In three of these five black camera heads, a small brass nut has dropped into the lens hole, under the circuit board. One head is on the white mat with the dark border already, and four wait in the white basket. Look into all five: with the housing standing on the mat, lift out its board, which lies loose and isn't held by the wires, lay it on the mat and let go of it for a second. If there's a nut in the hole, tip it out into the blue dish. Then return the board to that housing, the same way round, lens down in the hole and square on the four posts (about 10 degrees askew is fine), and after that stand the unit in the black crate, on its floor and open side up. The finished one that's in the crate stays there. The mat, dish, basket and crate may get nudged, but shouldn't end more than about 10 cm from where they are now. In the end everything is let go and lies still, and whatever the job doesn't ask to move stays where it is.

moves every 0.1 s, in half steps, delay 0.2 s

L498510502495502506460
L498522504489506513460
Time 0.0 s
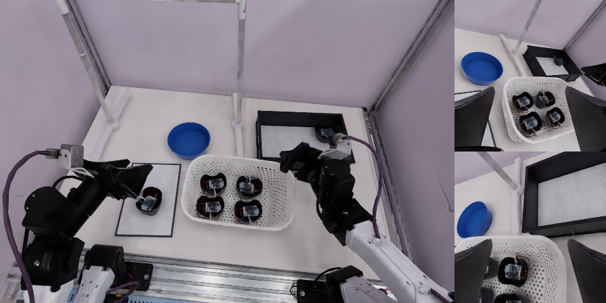C555 R557662364489524597590543500086 L454632340547497588578454457087

L495550508476512530468
L493568511466520545495
L495580506457528558500
L496586502451534564500
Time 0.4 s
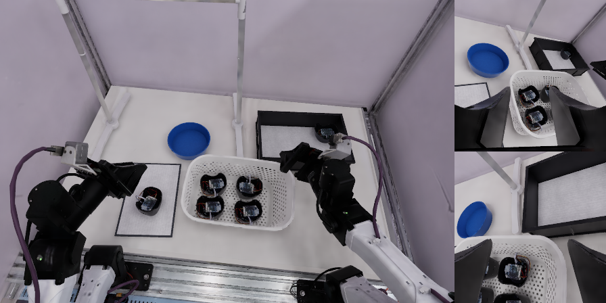C555 R557662364489524597590543500086 L452638342546509588581455462046

L494596499447532569500
L490600497446530571500
L478602500444522575500
L466596505444514575500
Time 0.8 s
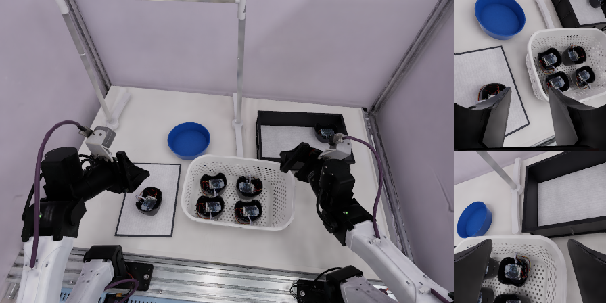C555 R557662364489524597590543500086 L452656345550552570587468462045

L461598509444508575500
L457598510444502575500
L461602509457500562500
L464598507472498546500
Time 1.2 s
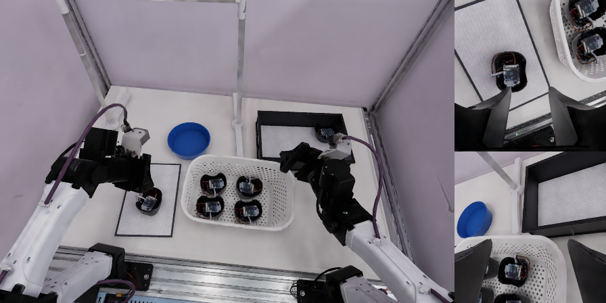C555 R557662364489524597590543500086 L449676346530587540592486463045

L473574508492498527500
L482564505501498516500
L493534511507500507500
L501510516508502503500
